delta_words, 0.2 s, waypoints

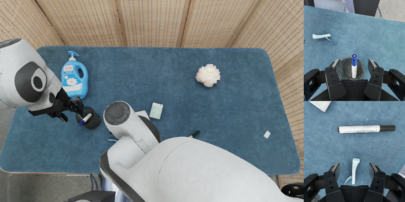R -87 746 134, -1 100 -1, 37 0 -93, 56. L -307 653 195, 16 94 -30, -97 10 -20, 56. Camera 832, 1 93 37, 100 -1 0

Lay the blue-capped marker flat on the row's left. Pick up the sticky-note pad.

R left 6 near 3 tipaway 0 close 1 L left 4 away 3 tipaway 1 close 1
